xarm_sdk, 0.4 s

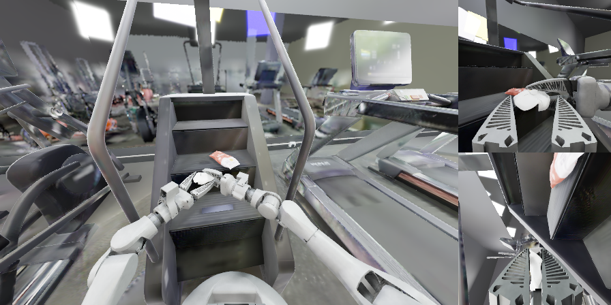R 557 144 865, 55 83 0, 0 0 -100, 29. L 527 151 858, 85 -53 0, -53 -85 0, 109. Base. Head 0 30. Camera 43 25 1288, 87 0 -50, 0 -100 0
right.set_servo_cartesian([556.7, 144.1, 864.9, -89.9, -0.1, -33.7])
right.set_gripper_position(205)
left.set_servo_cartesian([527.2, 151.1, 858.0, -152.9, -89.8, -59.0])
left.set_gripper_position(773)
base.move(0.0, 0.0, 0.0)
head.move(0.0, 30.0)

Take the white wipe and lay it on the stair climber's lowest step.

right.set_servo_cartesian([556.6, 144.0, 864.6, -89.8, -0.1, -33.7])
right.set_gripper_position(0)
left.set_servo_cartesian([468.4, 198.3, 860.1, 26.7, -89.5, -238.2])
left.set_gripper_position(781)
base.move(0.1, 0.0, -0.2)
